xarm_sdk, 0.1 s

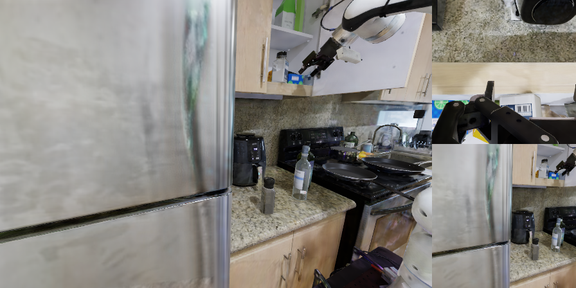R 523 -114 671, 78 5 -63, -4 100 3, 88. Camera -61 617 484, 91 -37 -21, -38 -93 0
arm.set_servo_cartesian([522.9, -114.2, 671.0, 177.0, 50.9, 179.7])
arm.set_gripper_position(850)

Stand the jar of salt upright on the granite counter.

arm.set_servo_cartesian([566.7, -111.1, 746.0, 178.3, 61.2, 177.8])
